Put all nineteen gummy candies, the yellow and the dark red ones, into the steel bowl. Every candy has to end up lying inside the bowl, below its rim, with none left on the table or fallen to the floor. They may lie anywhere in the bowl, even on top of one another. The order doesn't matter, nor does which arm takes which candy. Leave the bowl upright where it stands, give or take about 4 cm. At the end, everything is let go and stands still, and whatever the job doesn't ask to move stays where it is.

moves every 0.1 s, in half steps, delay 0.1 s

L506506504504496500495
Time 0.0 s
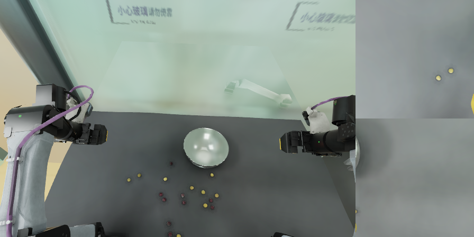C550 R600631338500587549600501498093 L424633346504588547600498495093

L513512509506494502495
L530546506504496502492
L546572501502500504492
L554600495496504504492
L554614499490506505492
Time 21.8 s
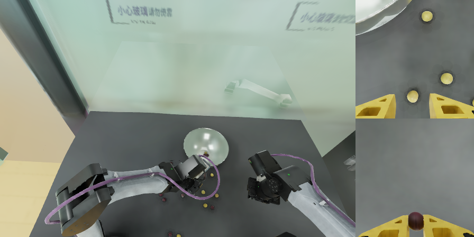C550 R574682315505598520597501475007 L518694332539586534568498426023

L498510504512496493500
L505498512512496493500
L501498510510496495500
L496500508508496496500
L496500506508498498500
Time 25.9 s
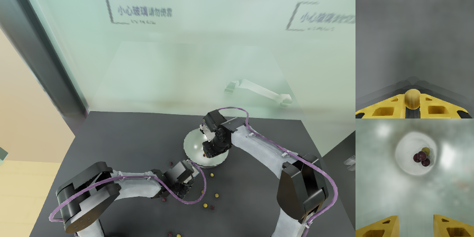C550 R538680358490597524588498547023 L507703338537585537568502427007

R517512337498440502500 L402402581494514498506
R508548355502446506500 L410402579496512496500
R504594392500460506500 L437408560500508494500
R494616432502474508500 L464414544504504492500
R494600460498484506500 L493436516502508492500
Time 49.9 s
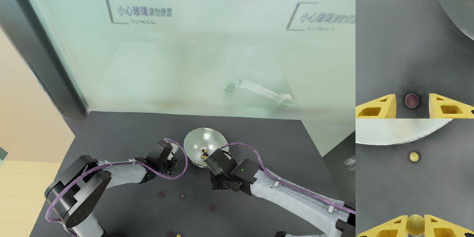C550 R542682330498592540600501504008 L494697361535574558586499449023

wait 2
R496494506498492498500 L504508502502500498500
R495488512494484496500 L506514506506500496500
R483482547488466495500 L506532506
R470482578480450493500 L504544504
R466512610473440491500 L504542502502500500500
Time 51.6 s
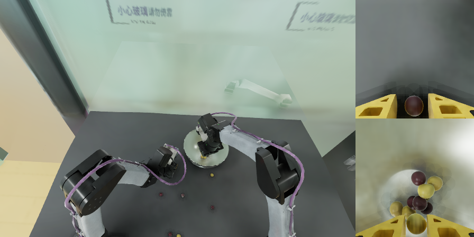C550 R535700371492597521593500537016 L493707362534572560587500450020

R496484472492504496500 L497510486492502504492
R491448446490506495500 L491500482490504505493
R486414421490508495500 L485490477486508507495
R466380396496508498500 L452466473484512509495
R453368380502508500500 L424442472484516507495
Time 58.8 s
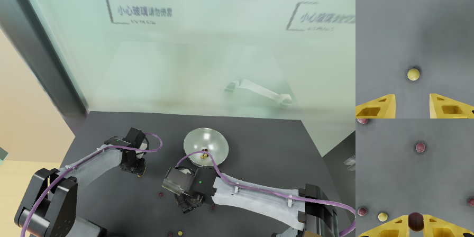C550 R511681309491598518590500544006 L457694345506598520595500470023

L500528496
L500524494
L497524490494500502500
L497524486492500502500
L495524484492500504500
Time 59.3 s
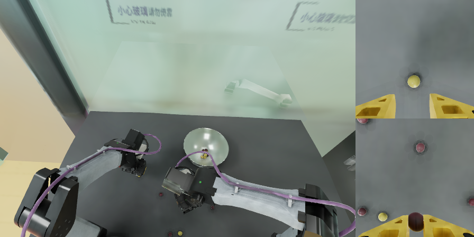C550 R511681309491598518590500544006 L457695346507597522595500470023

L495520486492500504500
L498512492
L500506496
hold
hold
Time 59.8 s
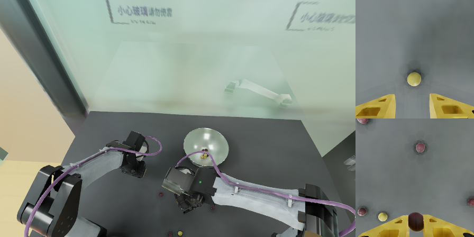C550 R511681309491598518590500544006 L456698345506598519595500470023

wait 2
R507502516500494500500
R514500531500490498500
R530492574500490498500
R540484608500490498500
R544478640500492502500
R540474652502492502500
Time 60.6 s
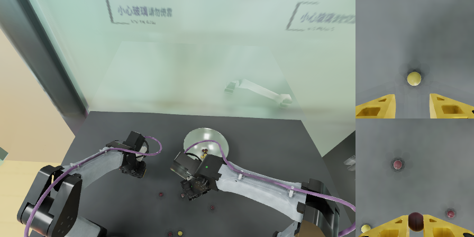C550 R517680322491598519591500542006 L456698345506598519595500470023

R541494656502492502500
R539510656504492502500
R533546656504492504500 L502498502
R525572659506492506500 L502498506502500498500
R516602641506492508500 L505508510504500498500
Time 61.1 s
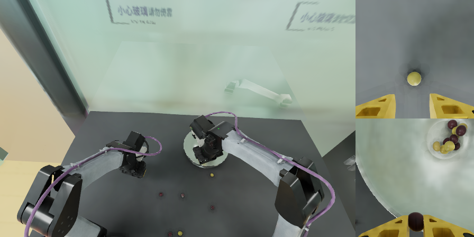C550 R529681354492597521593499537006 L456698344506598518595500470023

R511618624506492508500 L507518514506500496500
R504598582504492506500 L507534512506500496500
R499574554504494506500 L505544510
R492538529502494506515 L505538510504500498500
R491520515500496504515 L505530510
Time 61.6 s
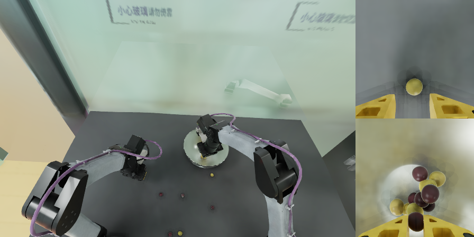C550 R535701370493598519593500536009 L456705344506598518595500470023

R496494492496498500512 L505518512504500498500
R499468478494500496500 L504512508
R493430452494498496500 L502506506
R486392435496496496500 L502506506502500498500
R467360414500486502500 L502506506
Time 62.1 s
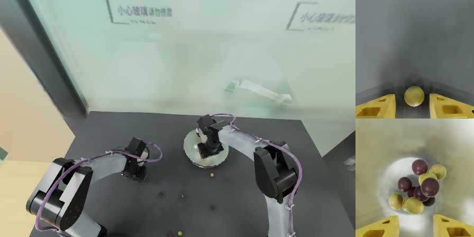C550 R536700367494599515593500537023 L456708344506598518595500470023

R456350400504476504500 L502506506
R450374385504468504500 L502506504502500500495
R449402373504462502500 L502506504500500500495
R446440359502456502500 L500504500498500500492
R450468349500450500500 L500500494496500500492
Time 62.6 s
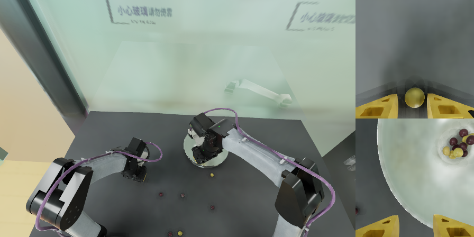C550 R525675348487597519585501553023 L456708344506598518595500470018

R448496349500448500500 L499488486492498500492
R444508353500448502500 L497476482490496503494
R440526359502452504500 L515446487488496505495
R435536367504456508500 L536418494488496505495
R429548376505464514500 L545382512496498502495
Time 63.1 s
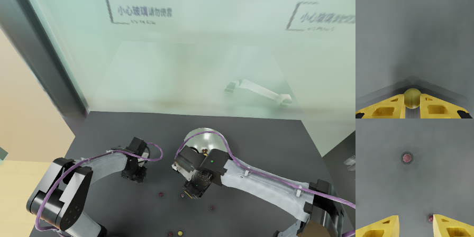C550 R515678316485598512562500579023 L457706342504599514595500470007

R425556382505472516500 L537368514500498500495
R432566396505484516500 L519388513504496500506
R439574405503492516500 L509408512508498498500
R463570440502498508500 L500438504506498498500
R482566467502500500500 L496456502
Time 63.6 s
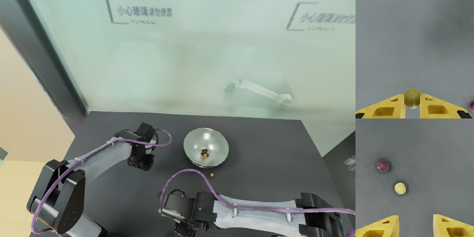C550 R506691290481598507543502590023 L465689347506599516595499469007

R487542491 L498462502506498500500
R490522501 L498464504506498498500
R488510503 L500462508508498498500
R490508503 L500462508508498498500
R494510500 L500466508508498498500
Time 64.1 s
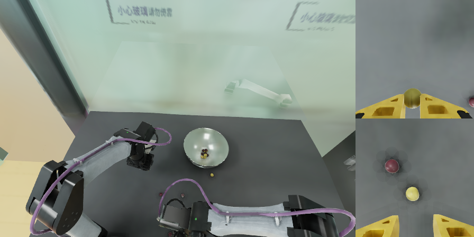C550 R506697288482598507543502590023 L465687347506599515595499469007

R494510500 L498480504
R496510500 L496494500
R498508500
hold
hold
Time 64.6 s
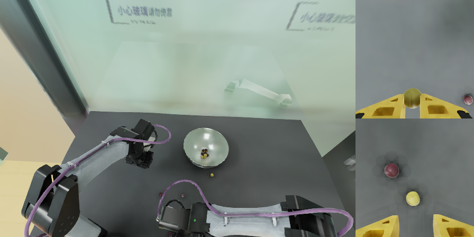C550 R505698288481598508544501590023 L465684347507598518595499469007

hold
hold
R494510498500500502500 L517500509500498500500
R486520499500500506500 L531500516500496500500
R486536499 L576492536506502498500
R488544499 L611494548508510498500
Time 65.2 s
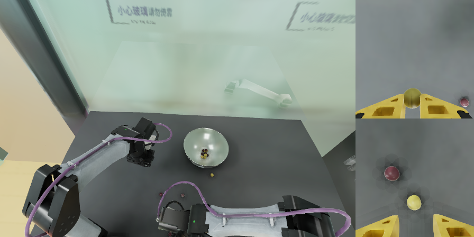C550 R504700287481598509544501590023 L468682349508598520595499470007

R492540498500500502500 L641490558514522493500
R494532498 L652486566520530491500
R494520498500498502500 L656490572525534489500
R496514500 L663494579531536486500
R496508500500500500500 L665512579531536486500
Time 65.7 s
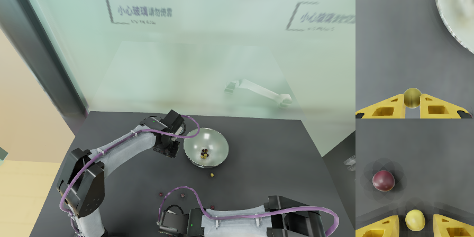C550 R505708287482598508544501590023 L495677360517594528589498455007

R498508500 L664526577529534486500
R498508500 L660560575524528491500
R498508500 L656586574520522493500
R500508500500500498495 L638616565514514495500
R500508500500500498495 L619632556510508497500
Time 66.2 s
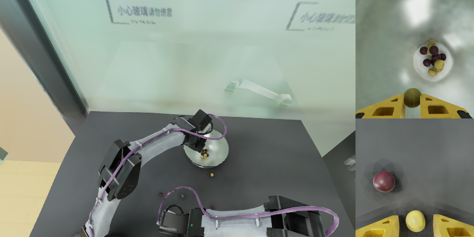C550 R504708287481598508544501590022 L525685373528589536581499441007

R506504500500500496492 L584610539508504498500
R510502497498498494492 L560582531508502498500
R522488501498496492493 L535546518506502496514
R536474502497494488494 L527524517506502496514
R569448518495490488495 L508496502504502496512
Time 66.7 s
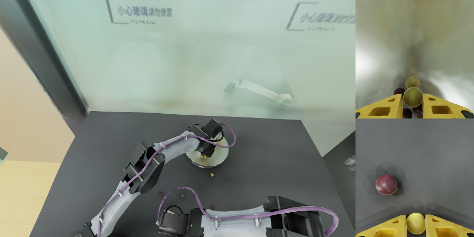C550 R504708287481598509543500590009 L536701377527589536579501439016

R604422532495486486495 L493478490500502498500
R635402549495486490495 L464448460496502502500
R645396552494484494495 L436416433494502504500
R641406546492486496495 L411388409490504505500
R634414541492488494506 L404380399490504505500
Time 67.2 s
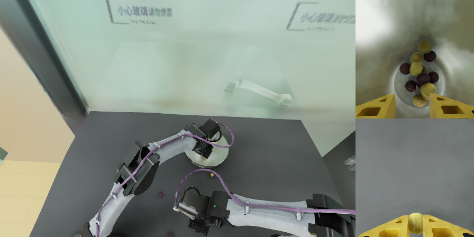C550 R521695298483598511544498590006 L530694372524591534579502439023

R594426527494492498500 L396402388484504509500
R557434515496496504500 L389434378479504513500
R524450499496494506500 L385466372475504517500
R506456494496492508500 L383482368473504518500
R502462492496492508500 L389502372477504513500
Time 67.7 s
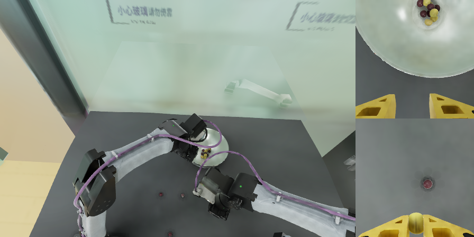C550 R535687306485598511546497589006 L509672353520593530579503439023

R502464492498494508500 L395516378480504507500
R502464492498494508500 L414556391484504503500
R502464492498494508500 L431586408488504499500
R500470494498496508500 L458622432490504497500
R502482496 L482640457494504492500
